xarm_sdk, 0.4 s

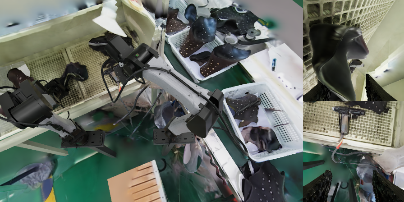R 225 -21 311, 46 23 -86, 54 -84 7, 55. L 312 365 120, 88 -1 -48, 41 52 75, 44. Camera -174 -110 880, 42 -1 -91, -4 -100 0
right.set_servo_cartesian([224.9, -20.7, 310.8, 175.5, -30.5, 35.3])
right.set_gripper_position(502)
left.set_servo_cartesian([312.3, 365.3, 119.9, 122.5, 27.4, 105.6])
left.set_gripper_position(402)

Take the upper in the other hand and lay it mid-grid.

right.set_servo_cartesian([224.9, -20.7, 310.8, 175.5, -30.6, 35.3])
right.set_gripper_position(508)
left.set_servo_cartesian([294.6, 364.2, 128.7, 123.6, 27.6, 106.2])
left.set_gripper_position(406)
